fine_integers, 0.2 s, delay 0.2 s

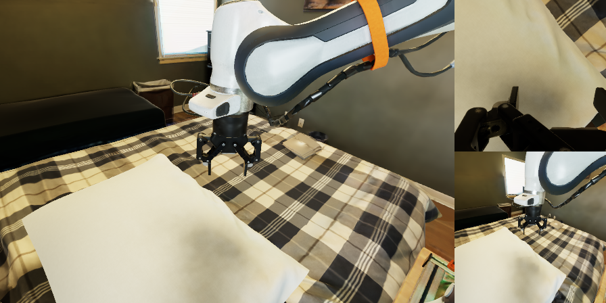R 503 269 443, 1 0 -100, -60 -80 0, 81. Camera 174 550 768, 65 -55 -52, -62 -78 5
50347,26861,44345,-29818,9881,-85,8128

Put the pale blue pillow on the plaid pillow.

50435,27052,44280,-29824,9886,-70,8095
